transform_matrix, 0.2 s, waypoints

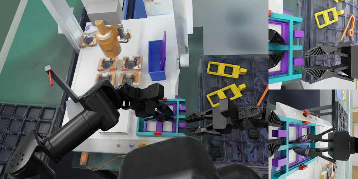R 325 -133 43, 32 85 -43, 94 -35 0, 26. L 384 -76 38, -22 -59 -77, -93 36 -1, 11. Camera -1 -9 967, 50 3 -86, -25 -95 -18
right matrix: 0.154 0.936 0.318 0.325 0.396 -0.353 0.848 -0.133 0.905 -0.005 -0.425 0.043; gripper: 0.026
left matrix: -0.288 -0.932 -0.220 0.384 -0.719 0.362 -0.593 -0.076 0.633 -0.013 -0.774 0.038; gripper: 0.011

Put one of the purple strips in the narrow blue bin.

right matrix: 0.156 0.936 0.315 0.330 0.399 -0.352 0.847 -0.120 0.904 -0.006 -0.428 0.035; gripper: 0.027
left matrix: -0.285 -0.934 -0.215 0.386 -0.719 0.357 -0.596 -0.076 0.633 -0.016 -0.774 0.037; gripper: 0.000
